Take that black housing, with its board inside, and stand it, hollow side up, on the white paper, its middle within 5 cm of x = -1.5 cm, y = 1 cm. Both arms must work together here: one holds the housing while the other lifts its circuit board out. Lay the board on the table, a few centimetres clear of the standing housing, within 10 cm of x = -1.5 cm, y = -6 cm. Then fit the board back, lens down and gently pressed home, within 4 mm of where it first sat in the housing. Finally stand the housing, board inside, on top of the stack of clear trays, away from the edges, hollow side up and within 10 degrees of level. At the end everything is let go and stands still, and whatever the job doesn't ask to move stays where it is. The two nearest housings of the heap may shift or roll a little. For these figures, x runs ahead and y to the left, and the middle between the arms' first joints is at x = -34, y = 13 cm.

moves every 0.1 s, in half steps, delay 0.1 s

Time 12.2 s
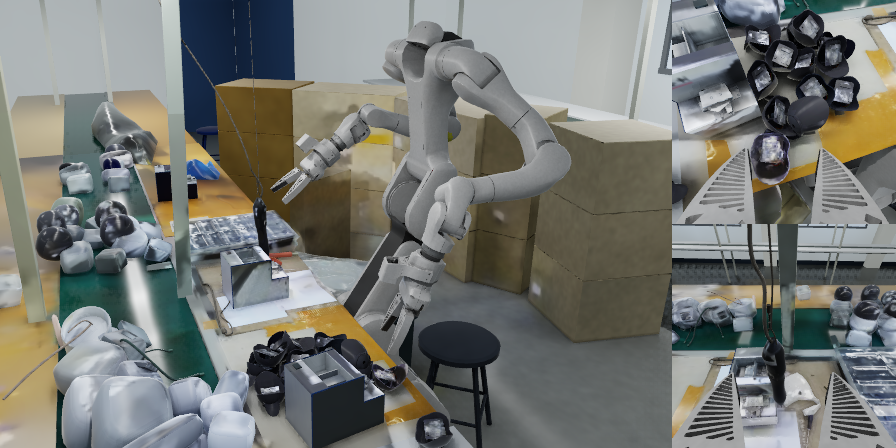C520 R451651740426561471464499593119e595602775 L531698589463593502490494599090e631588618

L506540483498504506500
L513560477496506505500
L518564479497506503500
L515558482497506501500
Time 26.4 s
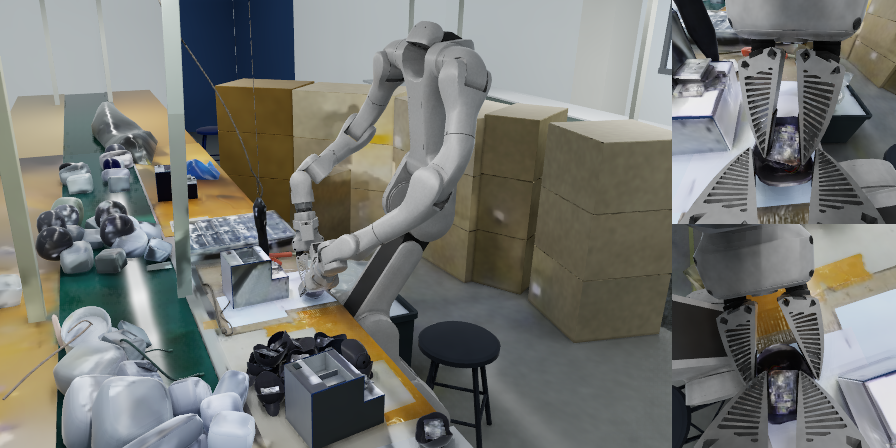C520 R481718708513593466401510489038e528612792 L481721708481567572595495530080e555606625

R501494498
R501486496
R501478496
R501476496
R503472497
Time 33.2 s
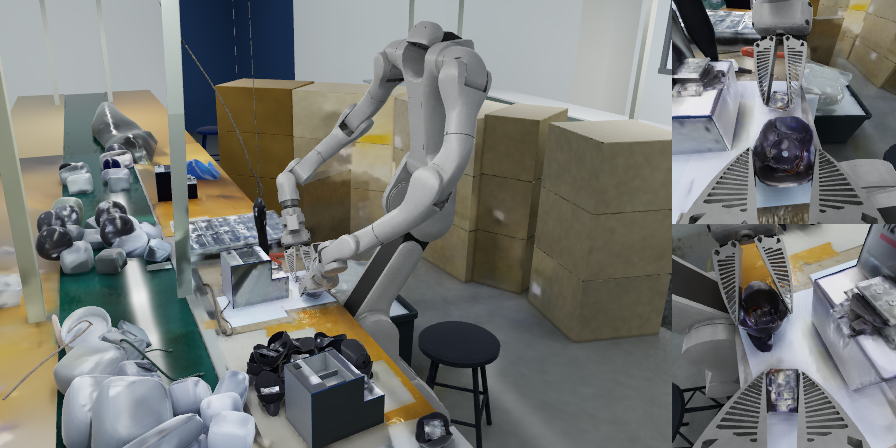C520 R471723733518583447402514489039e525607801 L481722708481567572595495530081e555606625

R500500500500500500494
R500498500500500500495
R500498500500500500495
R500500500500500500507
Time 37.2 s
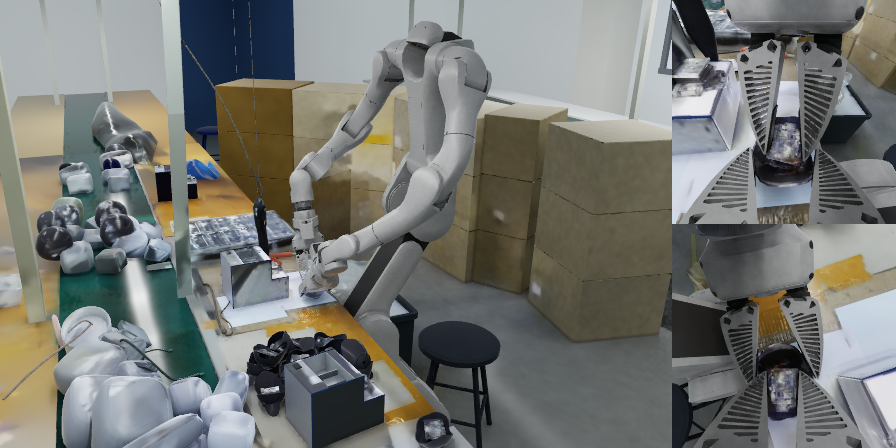C520 R481717708514593466401510489038e525610794 L481722708481566572595495530081e555606625

R501504503
R501504503
R499504502
R499504502
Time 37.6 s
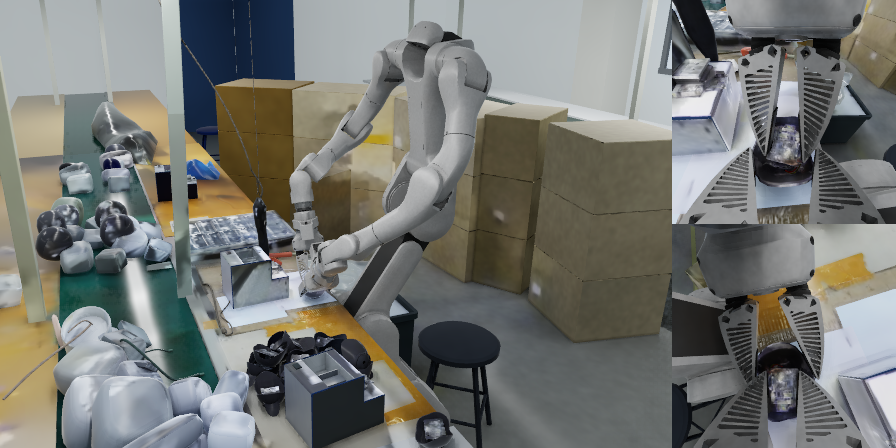C520 R481718709514593466401510489038e525611794 L481722709481566572595495530081e555606625

R499504502
hold
hold
R500500500
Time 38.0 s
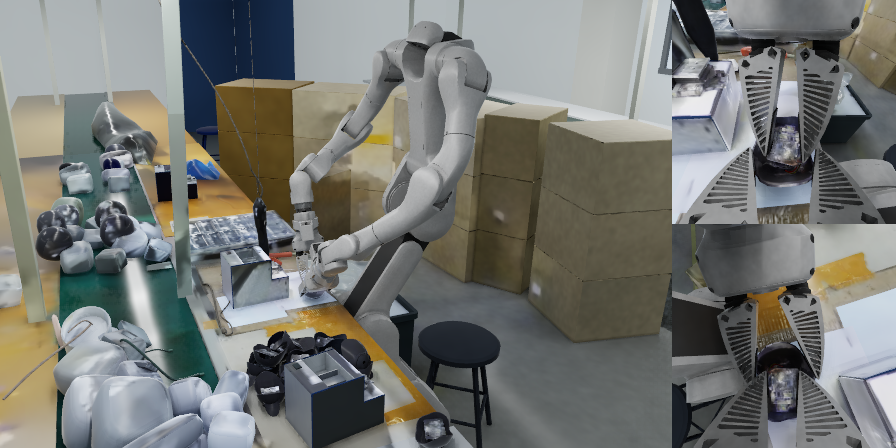C520 R481718708514593466401510489038e525611794 L481722708481567572595495530081e555606625

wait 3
R500500500500500500514
R500500500500500500507
R500498500 L500498500500500500514
R504498501 L498498499500500500510
R502488501 L502494488500500500506
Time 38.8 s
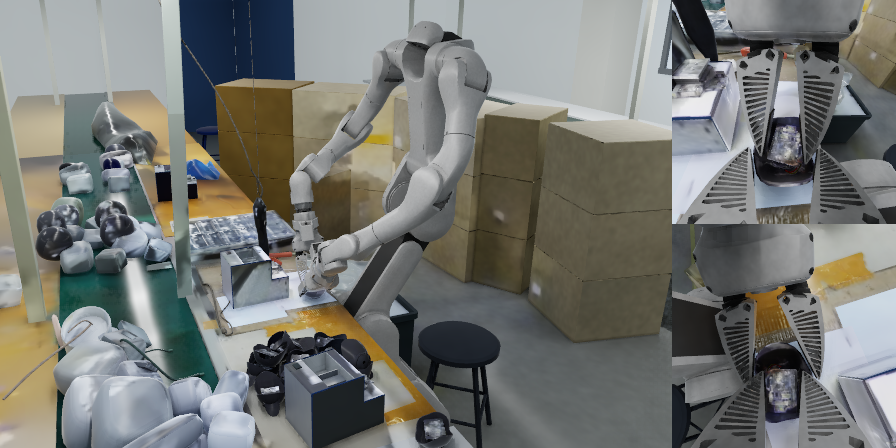C520 R481718709514593466401510488045e525610794 L481721709481566572595495530090e556606624

R500478500 L506490479
R499472497 L512478455
R499474497500498500500 L516466438
R498482493502494501520 L522462423
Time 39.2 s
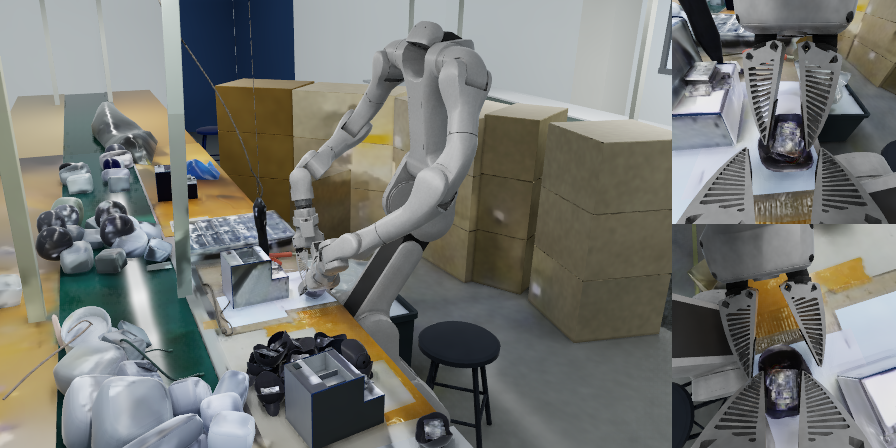C520 R482714708514593466401511488045e524610795 L482717701481566572596495529090e559604619

R495488490503492503520 L523460419
R492490488502492505528 L521468431
R492490486503492503519 L518474445
R494494487503492503525 L512482466
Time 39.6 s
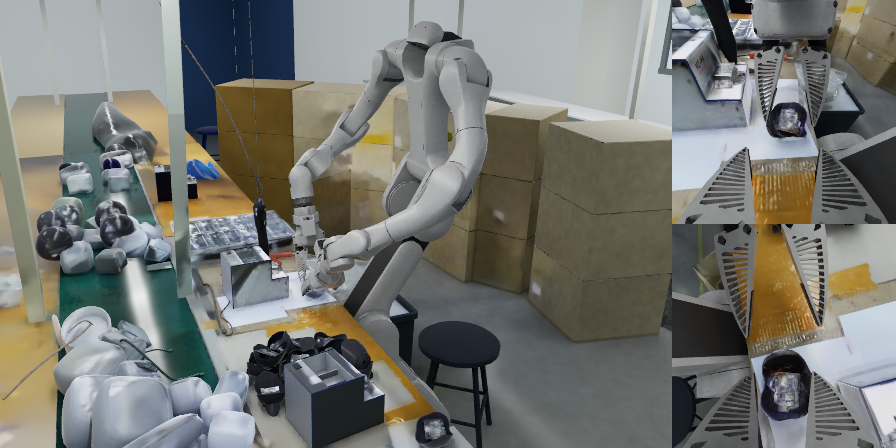C520 R483713707516594470402511482079e522610794 L486710688481567572595495529090e566600611

R490496488500492504517 L508488477
R491512495501496503509 L503492491
R493524495 L501494498
R493532495 L499494502
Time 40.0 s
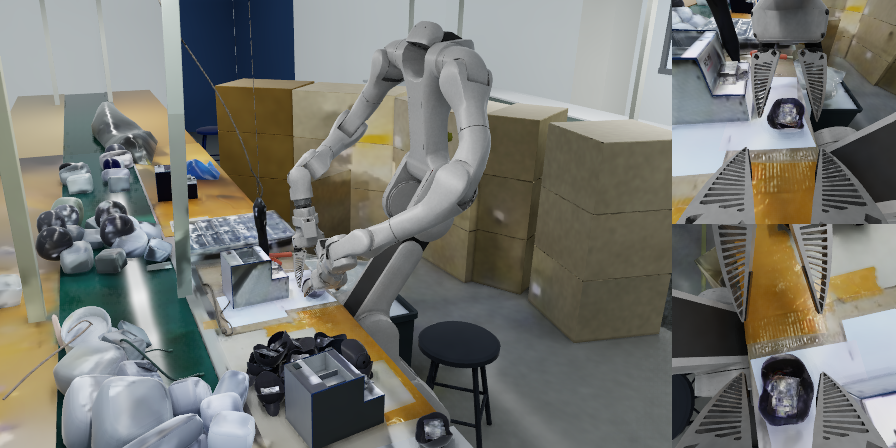C520 R483715706516594471403510480095e521610791 L487709685481567572595495529090e568599608

R493536495 L499496502
R492528497
R495520496
R495510496
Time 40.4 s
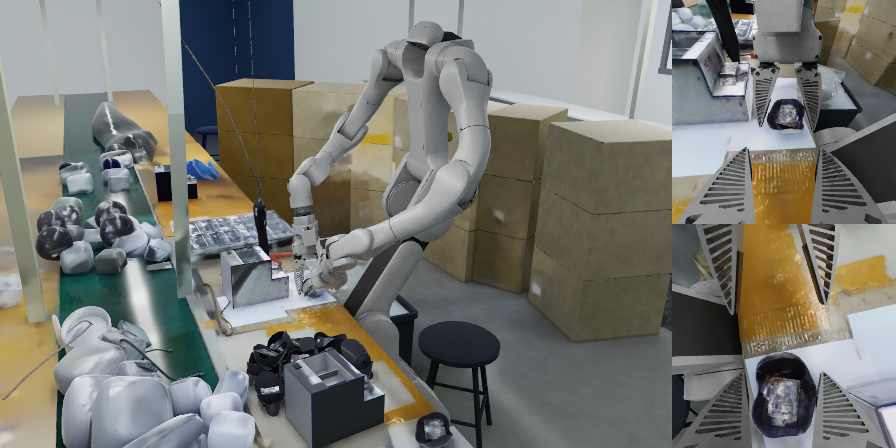C520 R483721706516594471403510480095e521611789 L487709685481567572595495530090e568599608

R495502496
R492500497
R492500497
R492500497
R492498497
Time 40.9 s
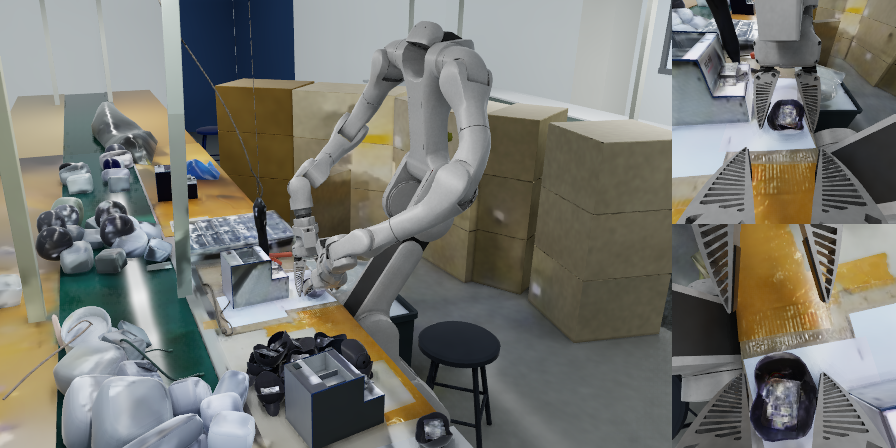C520 R482722705516594471403510480095e522611789 L487709685481567572595495530090e568599608

R496500499
hold
hold
hold
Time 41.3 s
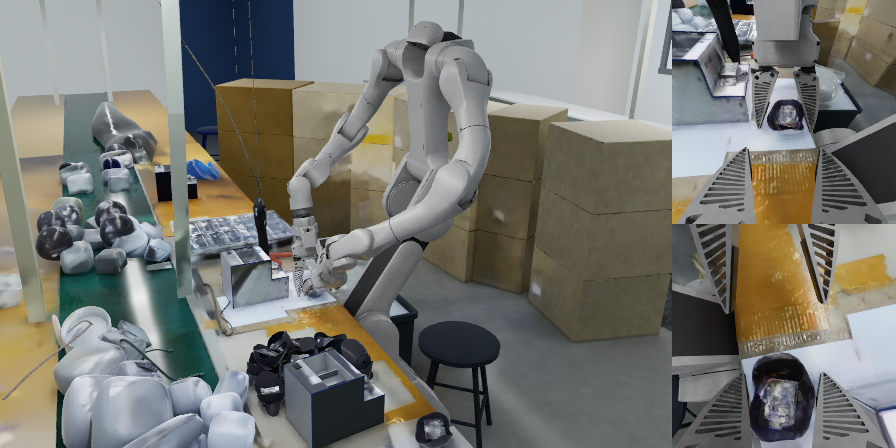C520 R482722705515594471403509479095e521611789 L487709685481567572595495530090e568599608

hold
R500500500500498500495
R500500500500498500495
R499500502500500500493
R501500503500500500493
R502500501500500500493
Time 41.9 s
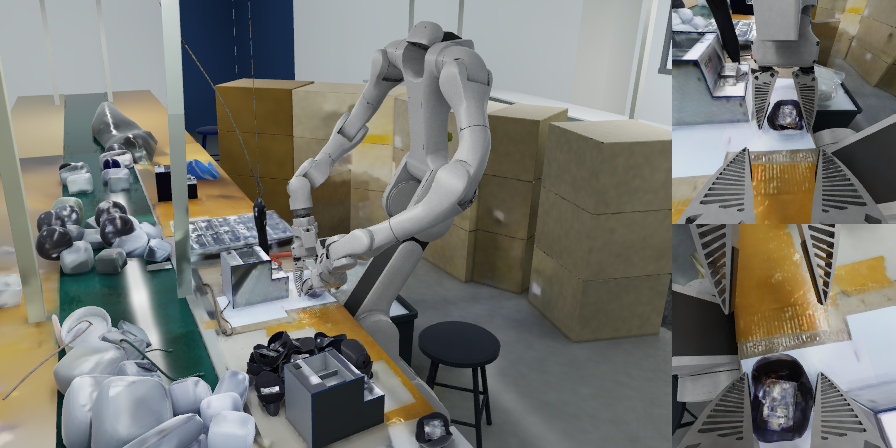C520 R482722705515594471403509479084e521611789 L487709685481567572595495530090e568599608

R502500501500500500493
R500500500500500500493
R500500500500500500493
R500500500500500500495
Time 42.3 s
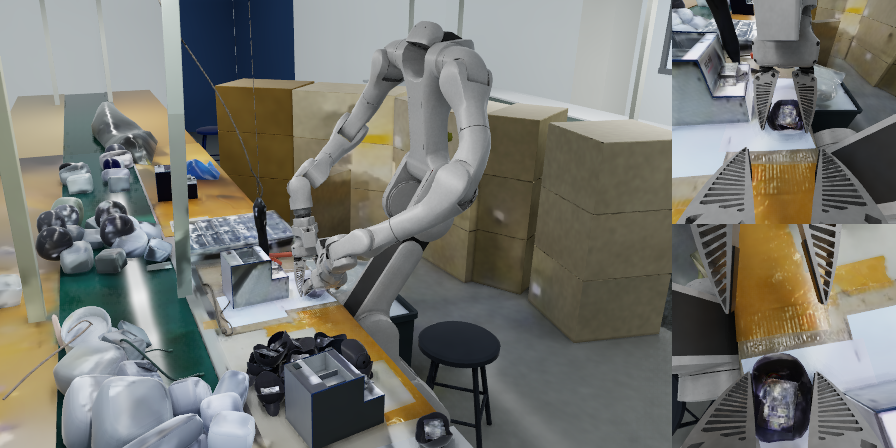C520 R482722705515594471403509479079e521611789 L487709685481567572595495530090e568599608

R500500500500500500495
R500500500500500500507
hold
hold
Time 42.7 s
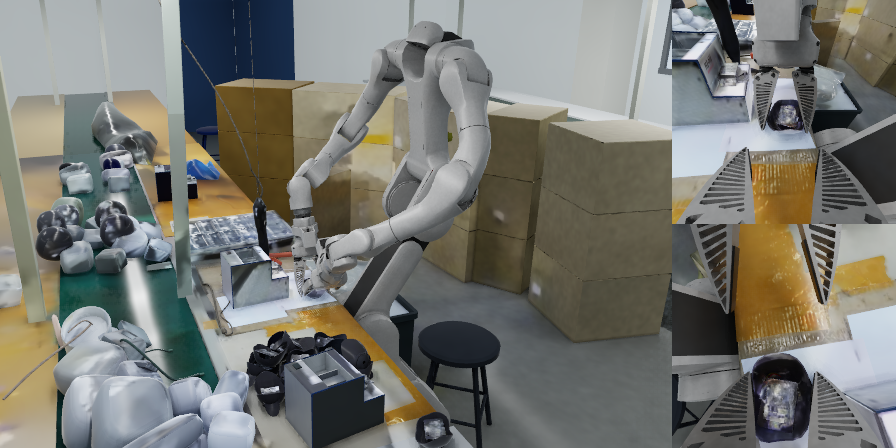C520 R482722705515594471403509479079e521611789 L487709685481567572595495530090e568599608

hold
R499488504
R498476506
R498452516
R498434523
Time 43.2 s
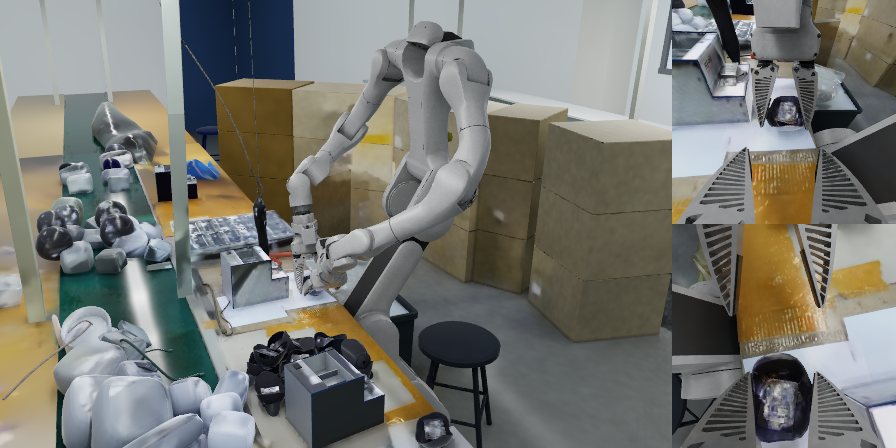C520 R481716706515594471403508478079e521610792 L487709685481567572595495530090e568599608

R492434546501508498500
R487444564501516498500
R479464599503526499500
R474478623503532499500
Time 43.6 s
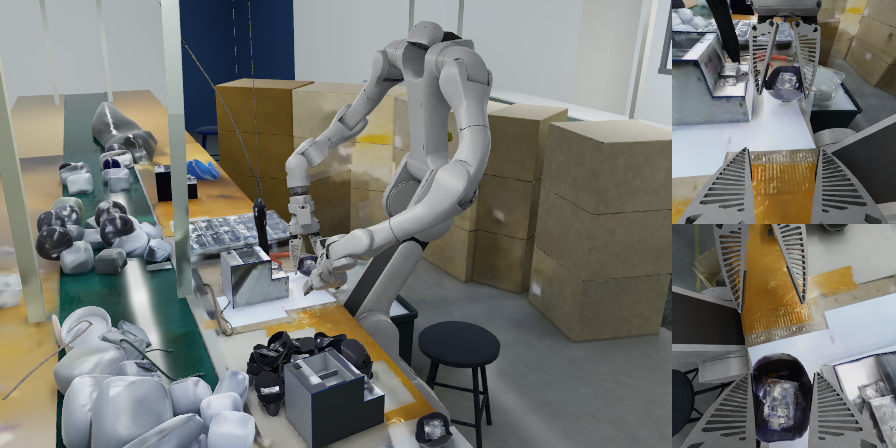C520 R475703717510594468401507489079e523604802 L487709685481567572595495530090e568599608

R475488638503536497500
R481490638502536494500
R480492635501536496500
R479494633501536496500
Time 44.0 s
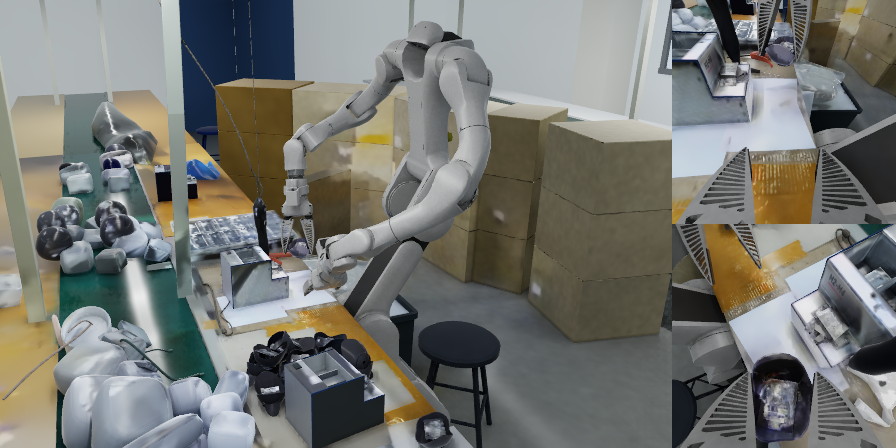C520 R464698743501594467401506515079e530597815 L487709685481567572595495530090e568599608

R476498628502538494500
R468500622502540494500
R453500617501542496500
R444502612499544497500
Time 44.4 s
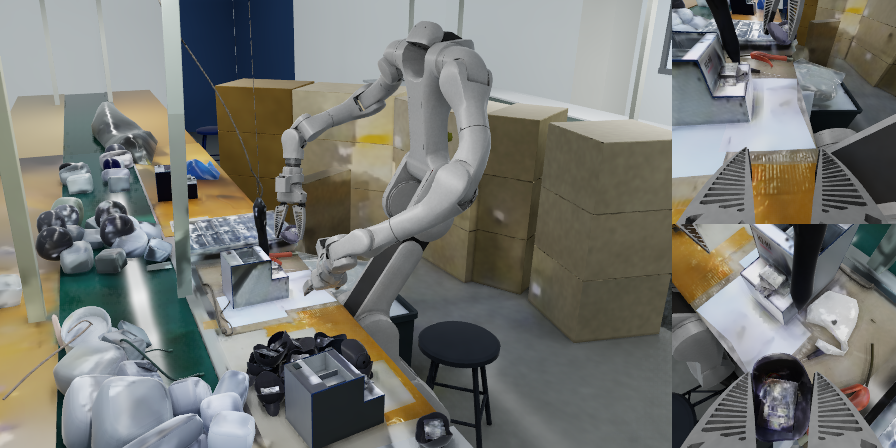C520 R455695768493595468409507541079e536594819 L487709685481567572595495530090e568599608

R431502607499548497500
R424504602499550497500
R409500597498552499500
R402498594497552501500
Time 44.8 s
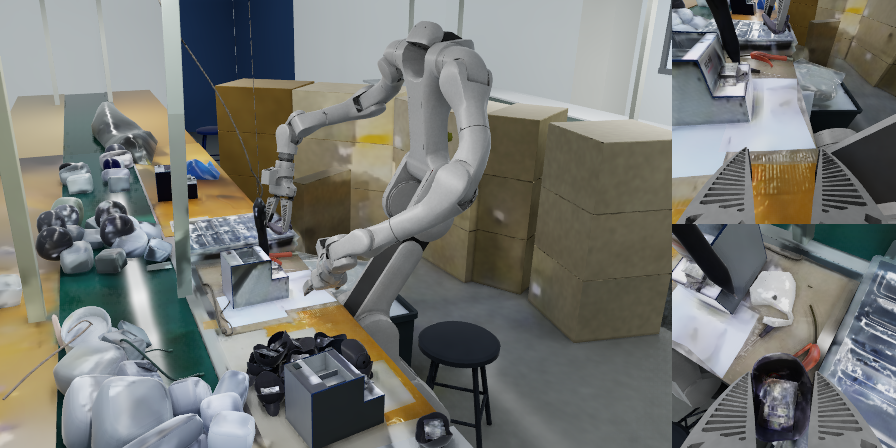C520 R440696790484595473428507569079e532596816 L487709685481567572595495530090e568599608

R398496592499554502500
R398496591499552502500
R407496579497548501500
R412494572497544501500
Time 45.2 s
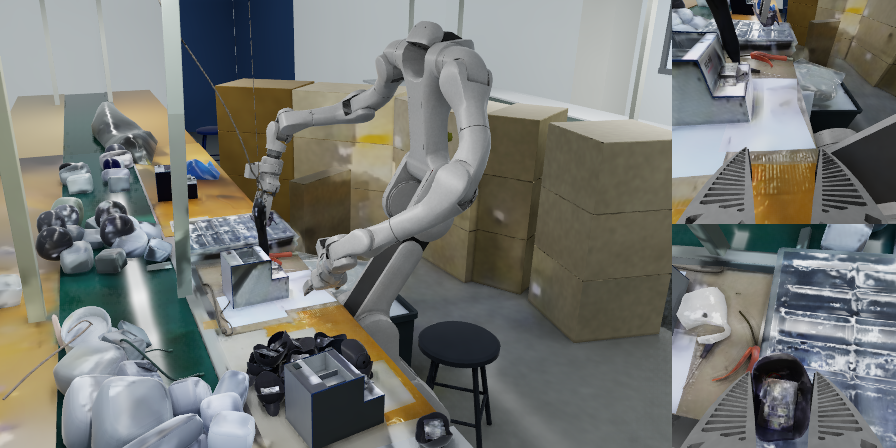C520 R422696809474595480456507590079e521598809 L487709685481567572595495530090e568599608

R428500557497534501500
R442504542497526501500
R463522520499514502500
R476534506499506504500
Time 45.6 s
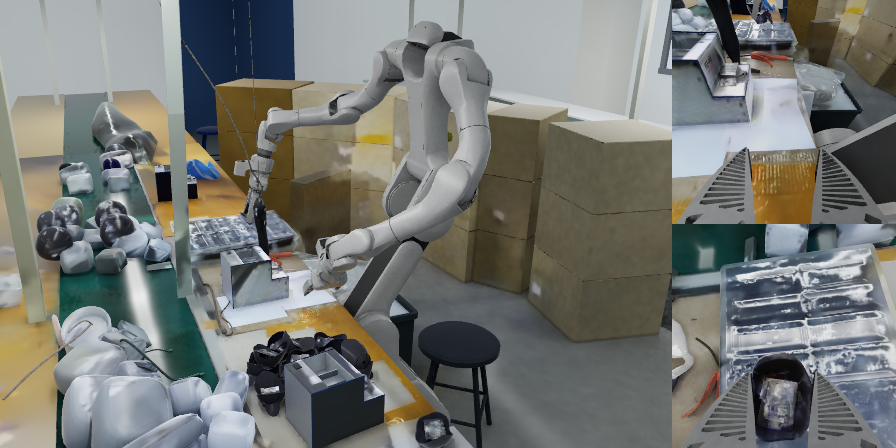C520 R411699819471595485473507596079e509598802 L487709685481567572595495530090e568599608

R491532497
R497524497
R497512497
R496504499
